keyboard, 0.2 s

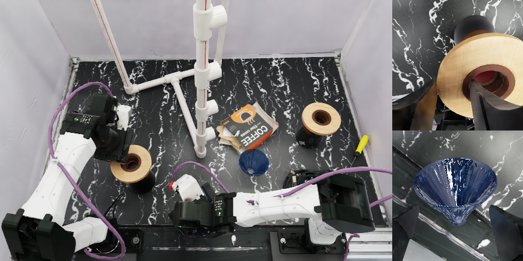R -14 912 227, -33 86 38, 77 1 64, 89. L -247 806 379, 5 95 30, 98 0 -18, 39. Camera 976, -2 86 50, 100 2 0

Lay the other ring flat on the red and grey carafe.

R> a1 f3 w1 L> f5 w1 x14
